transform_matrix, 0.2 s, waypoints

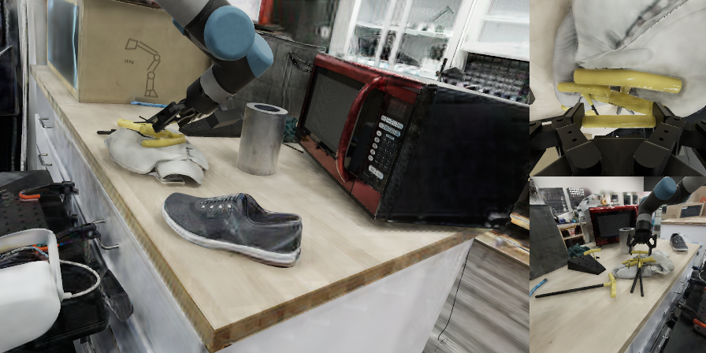R 516 132 74, -31 63 -71, -90 -44 0, 75. Camera 164 -653 317, 61 71 -37, 79 -59 18
matrix: 0.313 -0.899 -0.308 0.516 -0.637 -0.439 0.633 0.132 -0.704 -0.002 -0.710 0.074; gripper: 0.075

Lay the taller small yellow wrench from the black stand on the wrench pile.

matrix: 0.311 -0.901 -0.303 0.516 -0.635 -0.434 0.639 0.131 -0.707 -0.005 -0.707 0.061; gripper: 0.036
